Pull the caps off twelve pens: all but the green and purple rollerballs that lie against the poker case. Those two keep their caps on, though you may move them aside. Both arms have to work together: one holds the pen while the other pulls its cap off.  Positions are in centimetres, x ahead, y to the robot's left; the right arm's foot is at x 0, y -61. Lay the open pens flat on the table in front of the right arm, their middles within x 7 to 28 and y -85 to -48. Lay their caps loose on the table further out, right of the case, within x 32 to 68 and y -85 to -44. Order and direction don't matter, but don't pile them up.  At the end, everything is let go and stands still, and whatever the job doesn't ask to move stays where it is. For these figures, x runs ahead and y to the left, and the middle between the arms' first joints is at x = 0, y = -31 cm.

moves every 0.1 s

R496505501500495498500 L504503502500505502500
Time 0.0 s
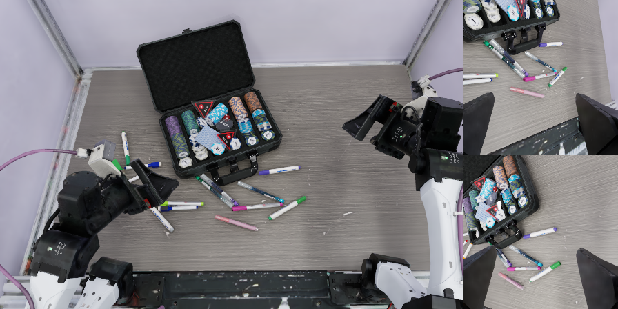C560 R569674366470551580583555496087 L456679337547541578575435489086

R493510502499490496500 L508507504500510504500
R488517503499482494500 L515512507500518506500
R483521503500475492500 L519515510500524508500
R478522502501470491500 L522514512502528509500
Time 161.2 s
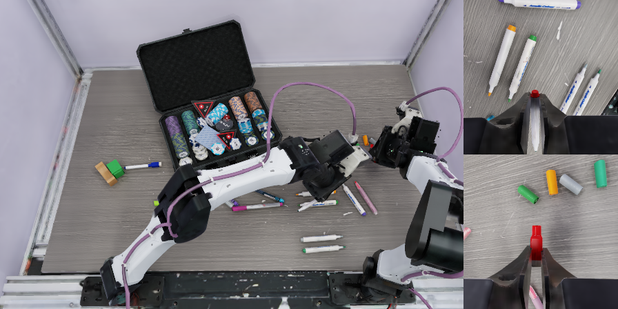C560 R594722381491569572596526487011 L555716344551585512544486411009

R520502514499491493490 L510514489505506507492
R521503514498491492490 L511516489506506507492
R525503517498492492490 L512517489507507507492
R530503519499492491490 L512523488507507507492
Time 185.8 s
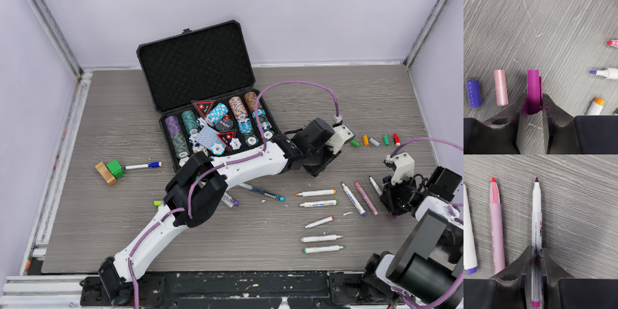C560 R598734351478572566594497534009 L559731375562571534551497414013

R494503497500499503491 L498516510503496502490
R495503497 L498516510503496502490
R496501499 L498515508503496502490
R497501498 L498510506502497502490
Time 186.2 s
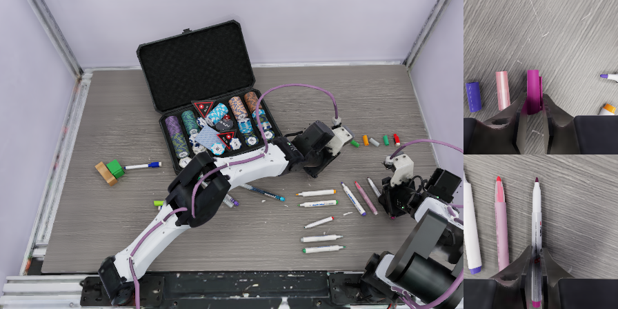C560 R596735350476571566594499535009 L559735377560571537553499415013

R499501499 L499502504
L499499502
hold
hold
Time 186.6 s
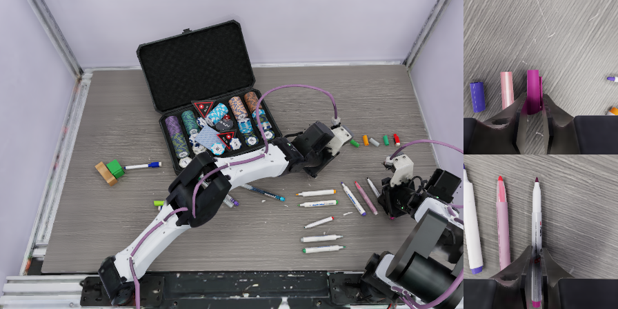C560 R596735350476571566594500535009 L559735377559571539555500416013

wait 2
R500500500500500500514 L501499499500501500514
R500500500500500500510 L501499499500501500510
R500500500500500500509 L501499499500501500509
hold
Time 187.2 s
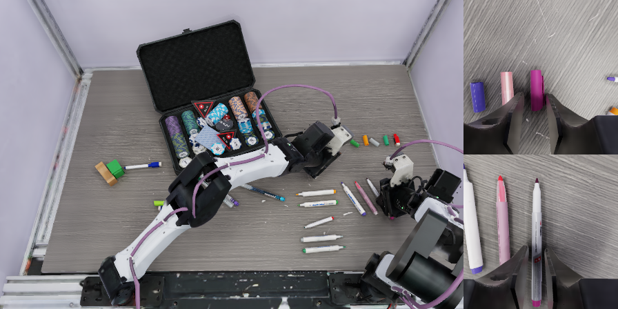C560 R596735350476571566594500535019 L559735377559571539555501416023

hold
hold
R500484500 L499483499
R499468500 L498468498
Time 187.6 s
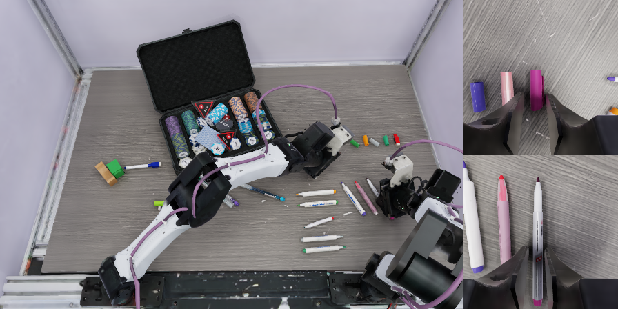C560 R596735350475571566594500535019 L559735377559571539555501416023

R490447501500497500500 L493445497
R481431504501494499500 L489424496
R480450500499495501500 L490429496
R467472494496493503500 L485429496501501496500
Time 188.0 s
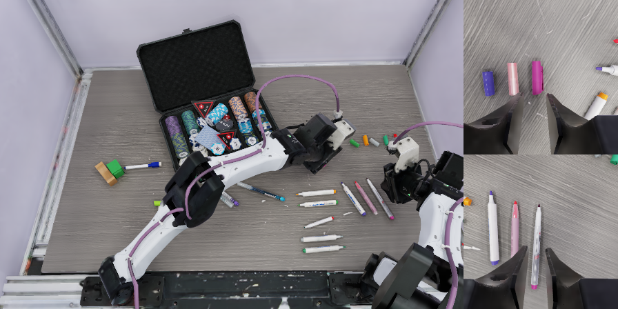C560 R593716353474568569591494541019 L557725376557573538555500416023

R460491489493493505500 L480439495501501496500
R452491492493490504500 L473450492500502498500
R466489496496493501500 L474464492
R469491498497494500500 L469472494499502499500
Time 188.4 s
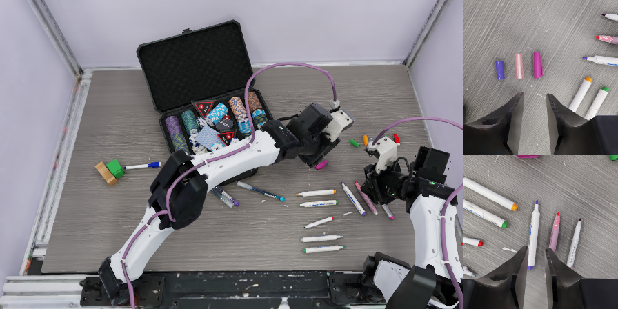C560 R580715351462569561585500553019 L553714374559571538554500416023

R469493501498495499500 L466477494499503499500
R463493503499493498500 L462480493499504499500
R461493504500492498506 L461475495501504496505
R464494507501494498506 L460473495502505494500
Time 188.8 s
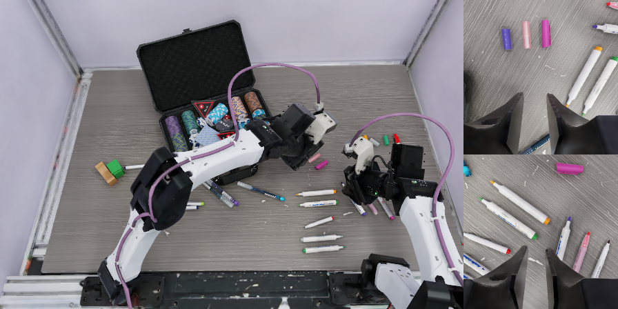C560 R565715349453571552576502565022 L540714371557575534554497416026

R473494508502496498505 L466474495503505494500
R474495509502497498505 L466475495503505494500
R474495510502497498505 L465478495503506494500
R471494511503496498500 L461483492502506494500
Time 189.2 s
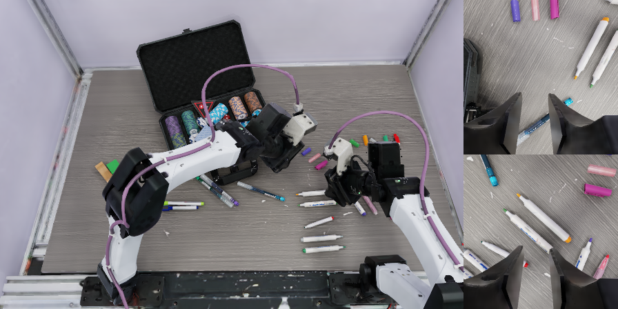C560 R555715348448572546568503573029 L528712368558575532552496414028

R469493512504495499505 L458482492502506494506
R469490514505496499500 L459481493502506494506
R468488516505496499500 L460482491502506494505
R466486517506495500500 L459484490502507494500
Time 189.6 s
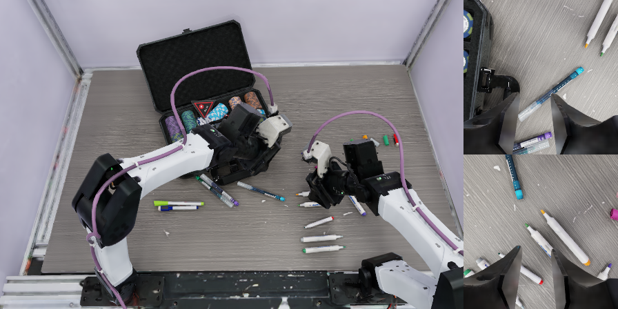C560 R544717348443573538559504580033 L514711366560574530550494414033

R465486518506495500500 L458487489502507495500
R465487517506495500500 L458488489501507495500
R464490516506495501508 L458489488501508496506
R464493516506495501508 L457490486500508496506
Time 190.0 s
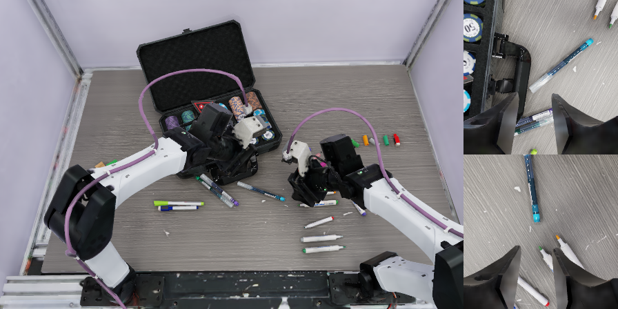C560 R534717348439573531550504587037 L500709365563572529548493413037

R464495516507495501506 L455493483500508497505
R469501517507497501500 L454496480498508498500
R474506517507498502500 L454498478498509498500
R478510518507500502500 L455499478497509498500
